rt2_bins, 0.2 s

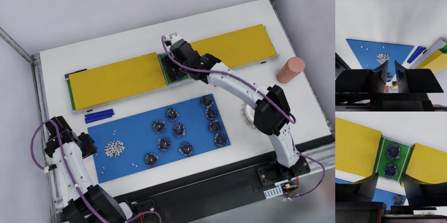R 493 -19 85, 61 18 -78, 29 -96 0, 75. L 279 378 71, 8 6 -99, 97 24 10, 21. Camera 44 151 1052, 28 -8 -96, -27 -96 0

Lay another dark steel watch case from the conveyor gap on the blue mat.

0 128 128 127 128 128 128 37 124 135 116 127 131 129 193
